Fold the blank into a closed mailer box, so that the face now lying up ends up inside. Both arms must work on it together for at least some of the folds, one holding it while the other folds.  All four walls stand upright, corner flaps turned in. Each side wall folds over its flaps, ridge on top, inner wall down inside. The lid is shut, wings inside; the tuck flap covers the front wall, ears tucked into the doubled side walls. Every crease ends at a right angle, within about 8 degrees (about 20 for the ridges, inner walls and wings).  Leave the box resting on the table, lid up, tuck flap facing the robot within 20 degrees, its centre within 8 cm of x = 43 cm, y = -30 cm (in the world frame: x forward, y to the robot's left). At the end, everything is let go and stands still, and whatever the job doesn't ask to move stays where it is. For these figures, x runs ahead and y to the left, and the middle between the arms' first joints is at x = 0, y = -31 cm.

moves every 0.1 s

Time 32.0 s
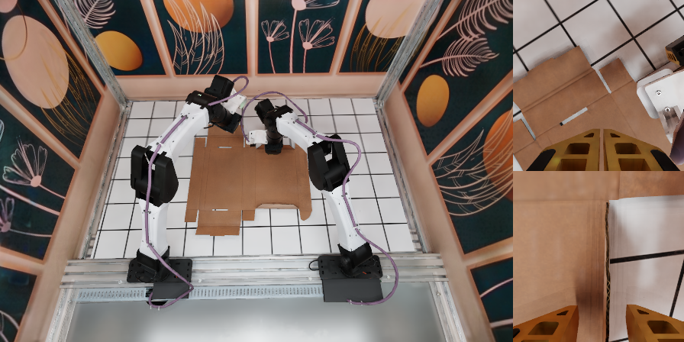C561 R519736406499597522499478597030 L483702407526587541585500447000

R494498497498498501500
R496499496
R498500496
R499500498
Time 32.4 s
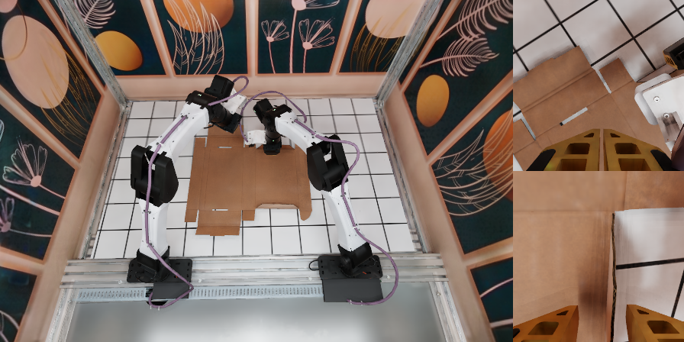C561 R518736405498598520497479598030 L483702407526587541585500447000

hold
hold
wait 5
R503484499500501500500
R505468497501503500500
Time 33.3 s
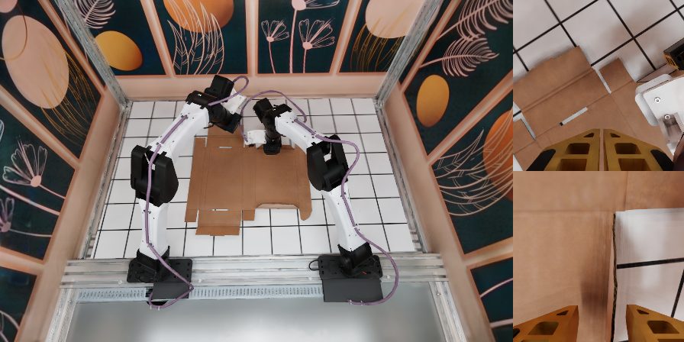C561 R518734405498598520497480598030 L483702407526587541585500447000

R514456491501503500500
R523449485501503500500
R539443477502503500500
R552440472503502501500
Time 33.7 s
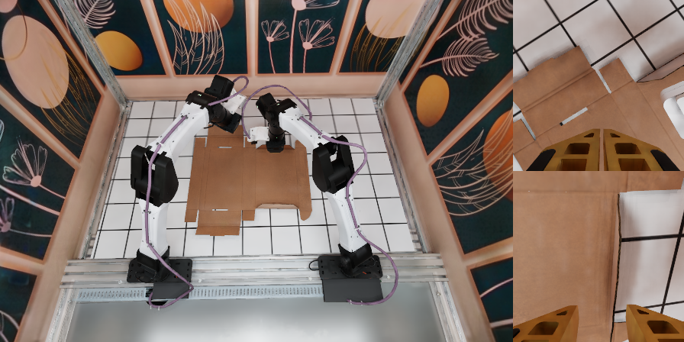C561 R523725400499598519498481598030 L483702407526587541585500447000

R558446470503506503500 L501505498502509501500
R555454471503509505500 L503510496504517502500
R545464470504518510500 L508517494506528503500
R537468469505527514500 L512521492507536502500
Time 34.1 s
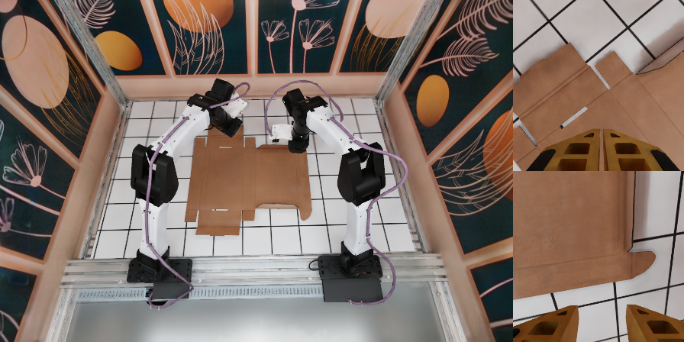C561 R541713390498598519510481598030 L484707405528588538576504435000

R532469471507535518500 L519518494510540501540
R529466476510540521500 L523517496511543500540
R528467478511543522500 L528521497511544500537
R527469478511544522500 L532527497510544500511
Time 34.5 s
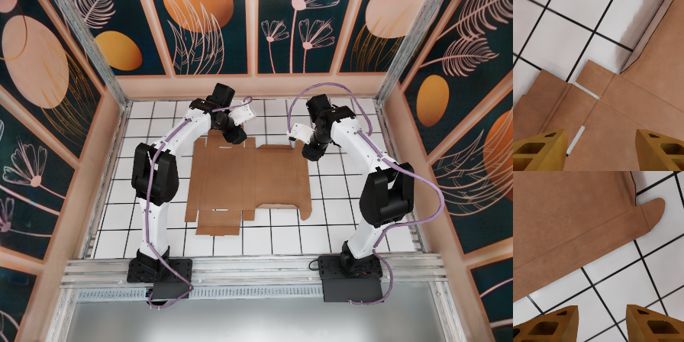C561 R552706380492596525547482586030 L489711404539586532546512412046

R524473477510544522500 L536534496508545501506
R523476476510545523500 L539531495509545501500
R521478475510545523500 L546525497509536499500
R519480476510545523500 L551521494507527498500
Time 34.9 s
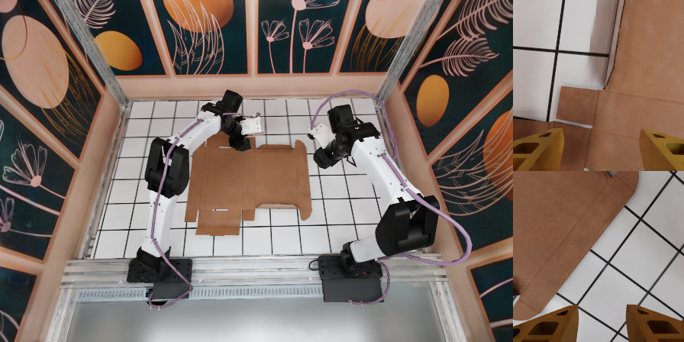C561 R560700370488593535581489558030 L498723405544587521512518402049

R514483482510538519500 L548517495504517497500
R510487487509532516500 L542515497503510496500
R505491496508521512500 L526508499502506496500
R504494501507514508500 L515502501501503496500
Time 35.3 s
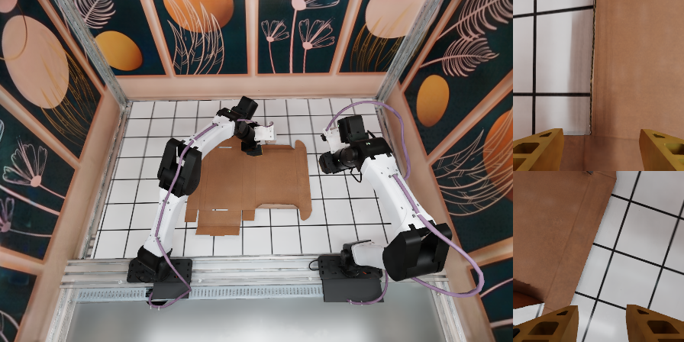C561 R562698364487590541594497535030 L508728403546587518501520402049

R503494505507509505500 L509498502501502496500
R502493505507506504500 L508498502501502496500
R502493505507505503500 L506500500500502496500
R502493504506504502500 L506500500500502496500
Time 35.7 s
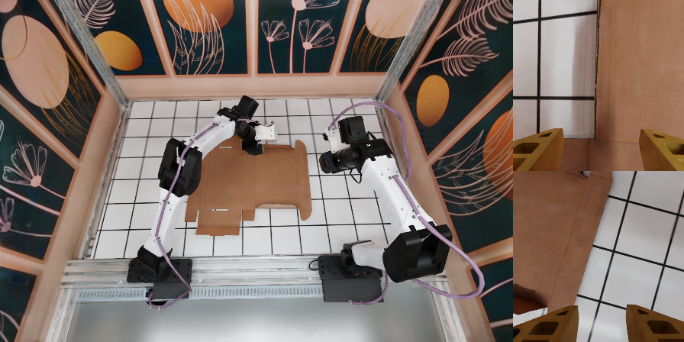C561 R563698365487590543595500530030 L509727404547586519501521402049

R502493504506503502500 L506501499500502497500
R502495504504502501500 L505502498
R501498503 L502503498
R500500501 L500503498
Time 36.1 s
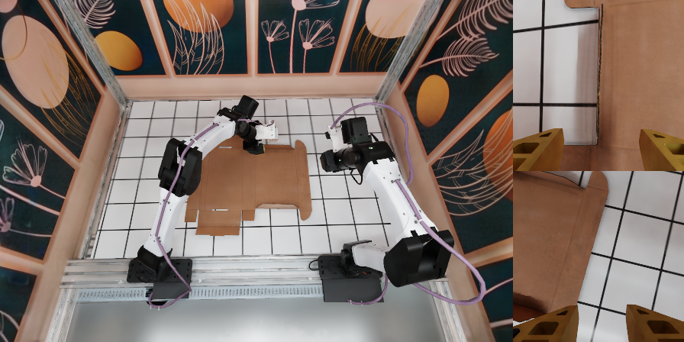C561 R563696366487587547596500527030 L511727404550585519501522402049

L499503498
L499503498
L499503498
L498503498
L498503498
L498503498
L499503498
L499503498
